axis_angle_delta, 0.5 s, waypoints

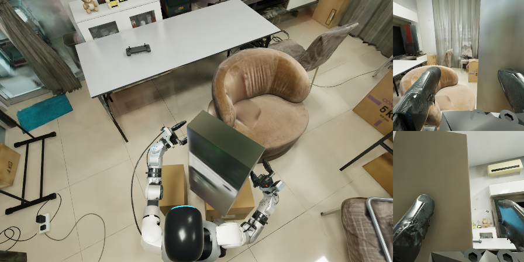R 251 -303 1068, 57 38 73, 62 -78 -8, 75. L 457 -14 1085, 48 -86 18, -87 -50 -3, 73. Camera -88 -39 1887, 55 -1 -83, -7 -100 -3

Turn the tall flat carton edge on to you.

right position: 1.1 0.1 -0.8; rotation: -0.54 0.32 0.77 3.2; gripper: 7.7
left position: -1.5 -4.0 0.6; rotation: -0.12 -0.50 -0.86 6.8; gripper: 7.7
